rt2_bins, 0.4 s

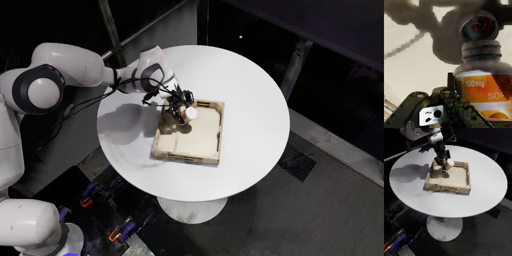R 675 38 65, 9 -46 -88, 99 15 2, 55. Camera 198 -454 1017, 40 38 -84, 69 -72 0

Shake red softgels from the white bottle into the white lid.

0 128 128 128 129 128 128 210
